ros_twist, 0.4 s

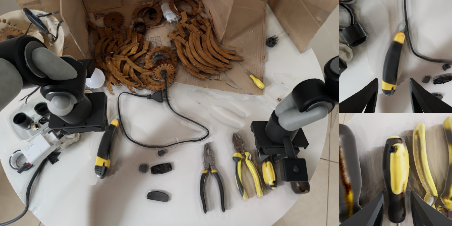R 418 -141 19, -34 1 -94, 0 100 1, 32. L 465 242 95, 0 -12 -99, 4 -99 12, 39. Camera 280 79 603, 39 1 -92, 1 -100 -1

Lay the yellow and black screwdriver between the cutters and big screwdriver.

right_twist: {linear: {x: 0.002, y: 0.007, z: 0.059}, angular: {x: 0.00, y: 0.00, z: 0.00}}
right_gripper: {position: 0.034}
left_twist: {linear: {x: 0.000, y: 0.000, z: 0.000}, angular: {x: 0.00, y: 0.00, z: 0.00}}
left_gripper: {position: 0.040}
